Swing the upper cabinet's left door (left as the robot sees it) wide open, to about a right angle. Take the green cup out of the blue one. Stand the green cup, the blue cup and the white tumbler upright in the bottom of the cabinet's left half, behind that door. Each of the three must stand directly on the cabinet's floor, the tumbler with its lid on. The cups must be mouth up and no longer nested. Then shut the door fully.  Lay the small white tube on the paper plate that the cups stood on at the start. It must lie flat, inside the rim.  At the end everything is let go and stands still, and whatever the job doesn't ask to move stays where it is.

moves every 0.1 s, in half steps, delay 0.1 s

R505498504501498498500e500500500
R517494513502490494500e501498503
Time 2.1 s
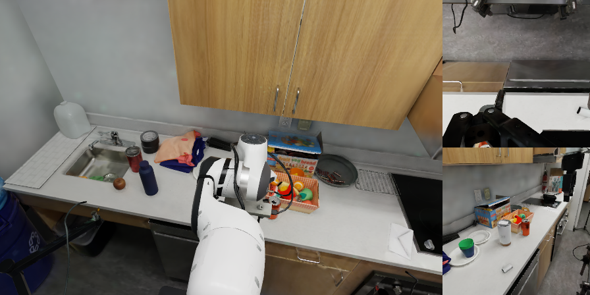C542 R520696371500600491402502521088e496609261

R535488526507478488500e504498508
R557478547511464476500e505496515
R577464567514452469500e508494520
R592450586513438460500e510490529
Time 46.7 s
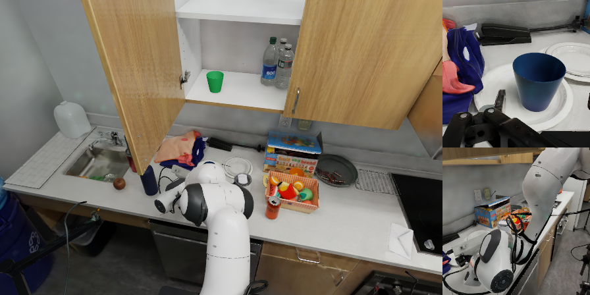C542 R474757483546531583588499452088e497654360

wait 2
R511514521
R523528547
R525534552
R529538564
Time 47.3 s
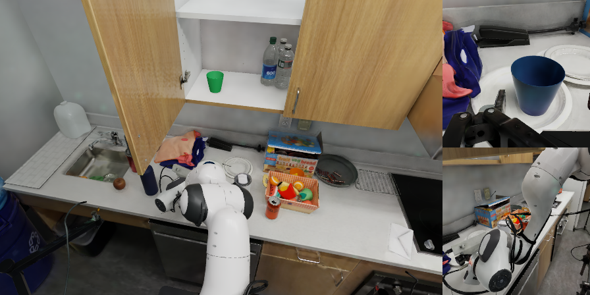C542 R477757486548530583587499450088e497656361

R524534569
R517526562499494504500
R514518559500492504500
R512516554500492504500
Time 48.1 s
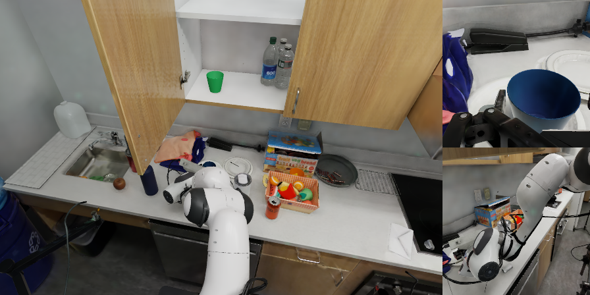C542 R484760497549530582586499449088e498666364

R506512530499492504500
R506512530499492502500
R507512526499492502500
R509512522499492502500
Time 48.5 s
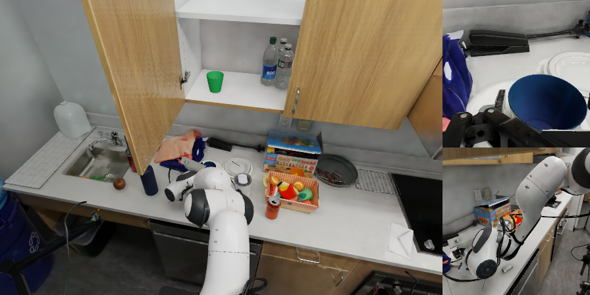C542 R485760500549530582586499449088e498668365

R506512517499492502500
R503510514499492502500
R500510513499492502500
R498510512499492502500
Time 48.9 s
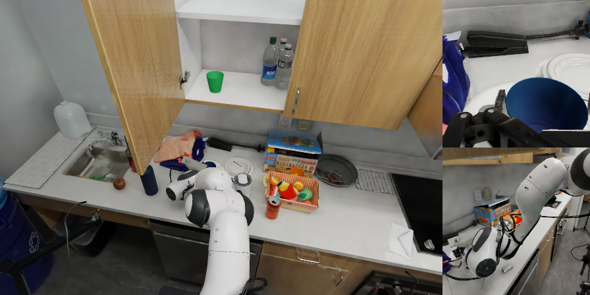C542 R486760501549530582586499449088e499669365

R496510511499492504500
R496510511499492504500
R499510508499494502500
R502506505
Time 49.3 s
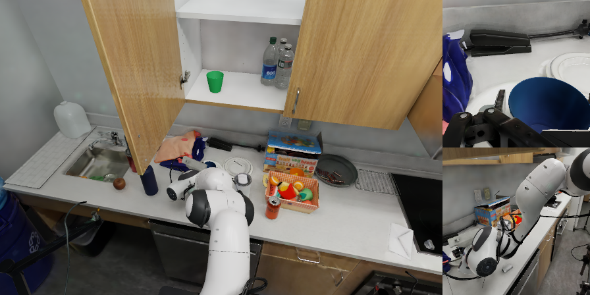C542 R486761502547531583587499451088e499669365

R499504502
hold
R496498500
R496498500
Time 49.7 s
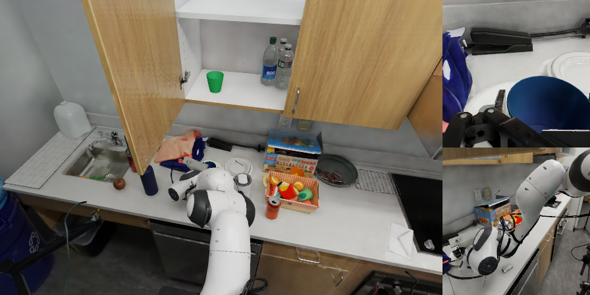C542 R486762502546531583588499452088e500670365

hold
hold
hold
hold
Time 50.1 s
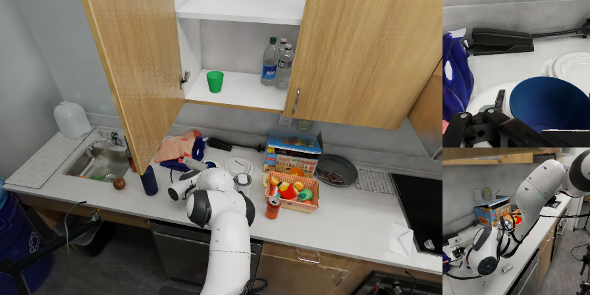C542 R485762502546531583588499452088e500670365

hold
R501500498500500500460
R501500498502500501460
R501500498502500501460
R501500498502500501460
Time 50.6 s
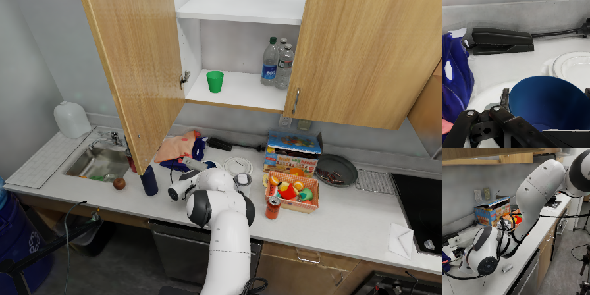C542 R485762502546531583588499452081e500670365

R503500499502500501460
R503500499500500500460
hold
hold
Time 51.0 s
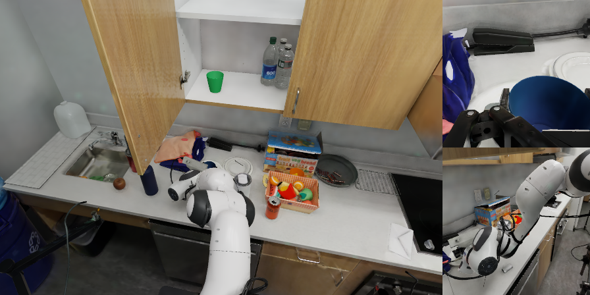C542 R486762502546531583588500452081e500669365

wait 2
R503472499
R501444498
R502400488
R505364474
R513350441
R521350410494500498490
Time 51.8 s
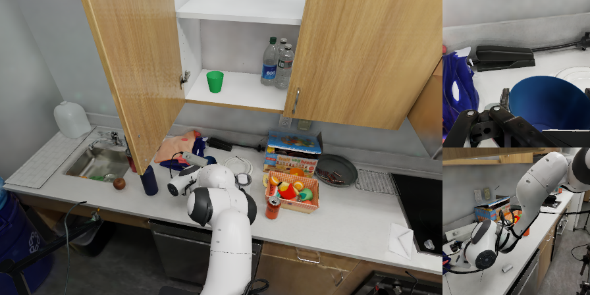C542 R486747504546528584588503452081e501661362

R530362381493500497490
R527406393491500497490
R531414382492500499490
R532412375492500499490
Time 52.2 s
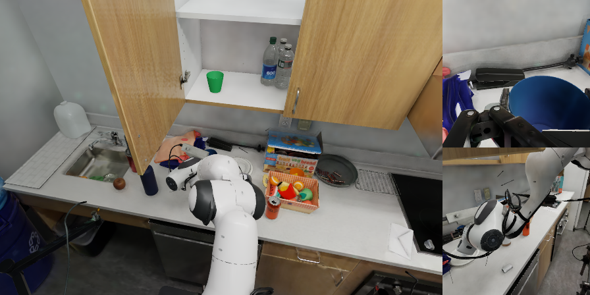C542 R488730494545528584588501452081e504643354

R535400366494502500490
R529416389
R530404392
R530394392496500500490
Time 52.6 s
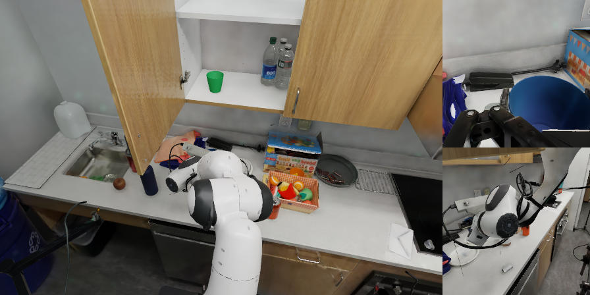C542 R491719483545529584588500453081e505630344

R534374397
R536356403496496500490
R531388422
R529384434495496496490
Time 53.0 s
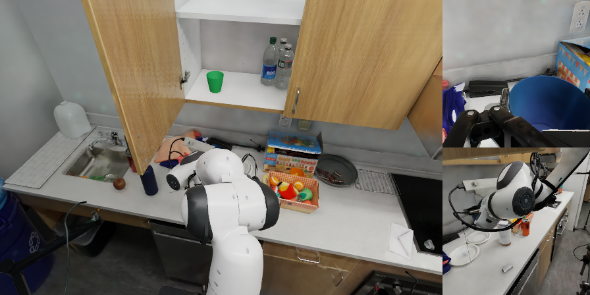C542 R495703474543530585589502454081e505618330

R527382446495496496490
R527364461495494496490
R529348473495492496490
R529340479495490496490
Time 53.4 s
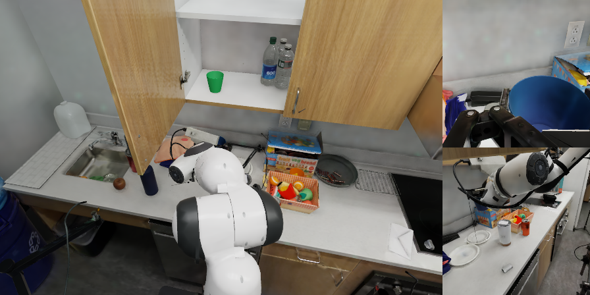C542 R499683469540530587590502457081e502611316

R528336487496490499490
R526336495496490499490
R524338498498488499490
R521340501499488497490
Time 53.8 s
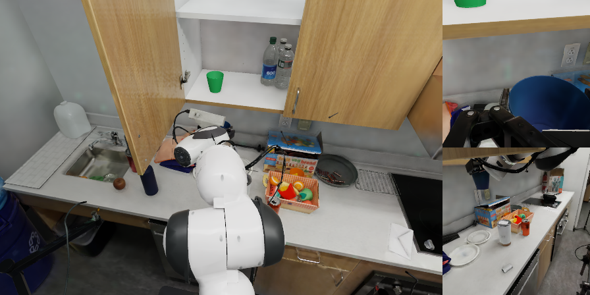C542 R503659469536531588592501462081e501607307

R522340504499488497490
R519342505499488497490
R519344507499486497490
R515364506499488497490
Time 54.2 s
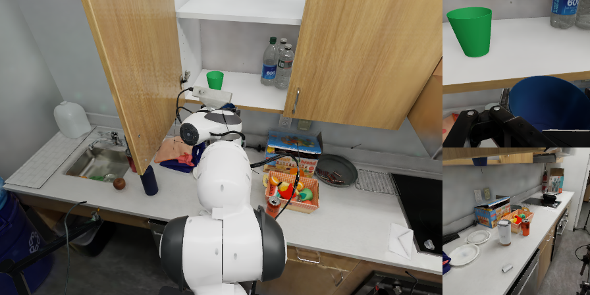C542 R506636470532531590594501466081e500606302

R513386505499488497490
R507428503499492497490
R502460501499494497490
R498482499
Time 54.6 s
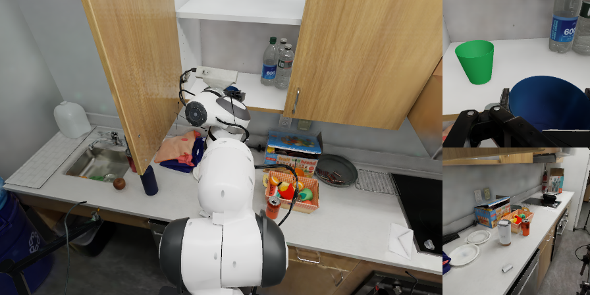C542 R509623471529531591595500469081e500606301

R494490498
R494490498
R494490498
R496492499
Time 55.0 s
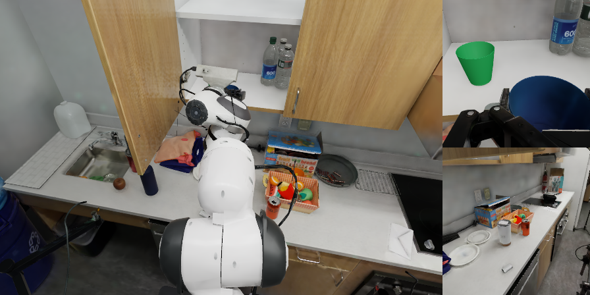C542 R508623471528531591595500470081e500606301

R498492499
R499494497
R499496497
hold
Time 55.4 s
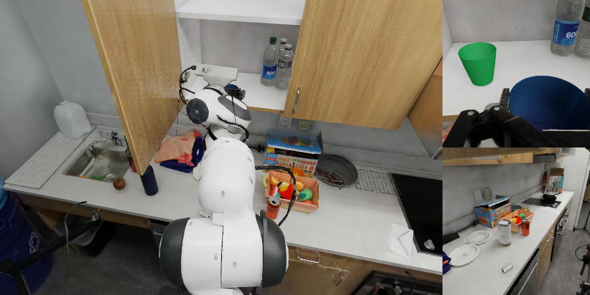C542 R508622471528531591596500471081e500606301

hold
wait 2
R508504524
R516508549
R524510577
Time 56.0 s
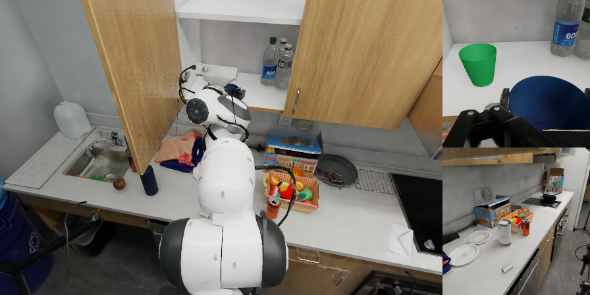C542 R508622471528531591596500471081e501606302

R531512601
R533514613
R534512621
R533510623
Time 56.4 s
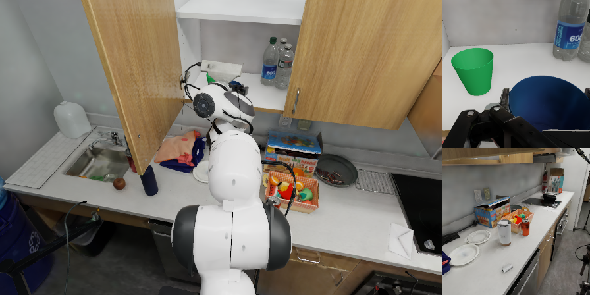C542 R512624482527532591596501472081e505609312

R531508623
R531506623
R531506623
R531504618
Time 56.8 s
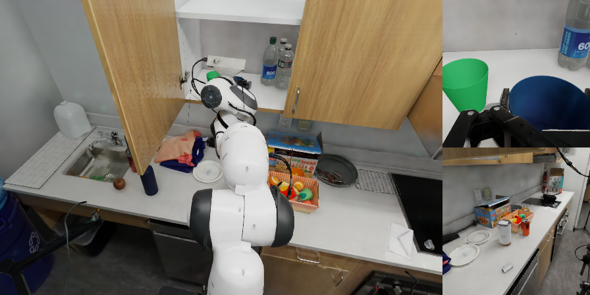C542 R516625496527532591596500472081e510616325

R525502593
R524510579
R522514566
R521516559
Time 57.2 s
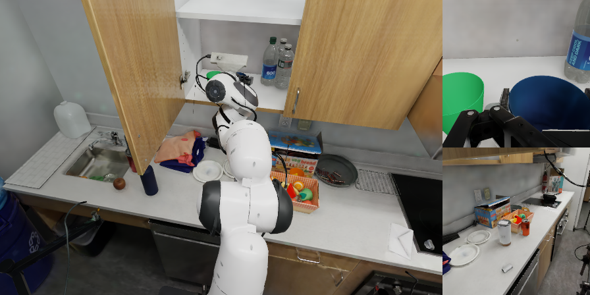C542 R519627506527531591596499472081e513623335

R517516551
R515518540
R512518530
R513518522
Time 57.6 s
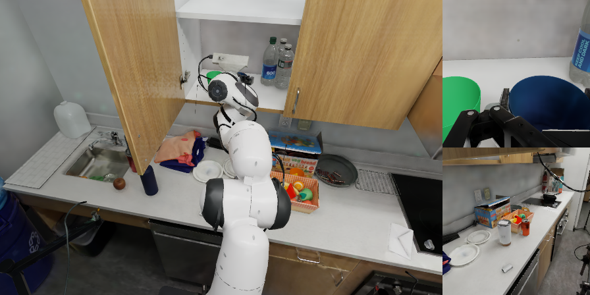C542 R520630512526531591596500473081e514628341

R513518518
R513518516
R512518513
R512512513
